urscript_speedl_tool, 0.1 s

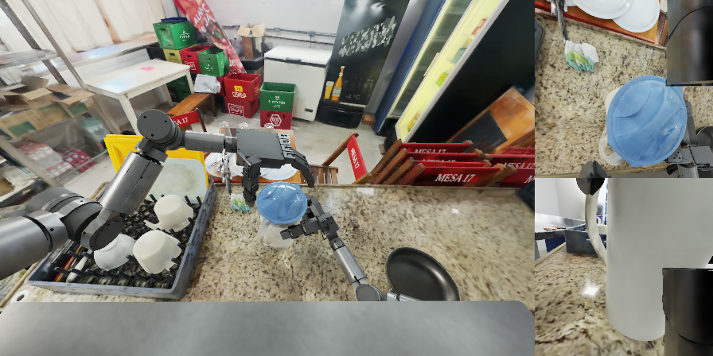R 75 582 320, -94 31 -17, -10 -69 -72, 131, tips -99 1 163, -193 -155 134, -167 -175 139, -51 -80 42, -35 -101 42. L 1 431 360, -12 98 -13, 66 17 73, 163, tips -105 8 160, -200 183 118, -178 207 118, -47 84 41, -28 103 41. Base. Camera 744, 0 73 68, 100 -1 0

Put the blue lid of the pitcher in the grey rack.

speedl(in_tool([0.000, 0.000, 0.000, 0.00, 0.00, 0.00]), a=5) # right
rq_move(66) # right
set_thumb([0.000, 0.000, 0.000]) # right
set_index([0.000, 0.000, 0.000]) # right
set_middle([0.000, 0.000, 0.000]) # right
set_ring([0.000, 0.000, 0.000]) # right
set_little([0.000, 0.000, 0.000]) # right
speedl(in_tool([-0.003, 0.014, 0.057, 0.00, 0.00, 0.00]), a=5) # left
rq_move(9) # left
set_thumb([0.000, 0.000, 0.000]) # left
set_index([0.000, 0.000, 0.000]) # left
set_middle([0.000, 0.000, 0.000]) # left
set_ring([0.000, 0.000, 0.000]) # left
set_little([0.000, 0.000, 0.000]) # left
set_base([0.000, 0.000, 0.00])
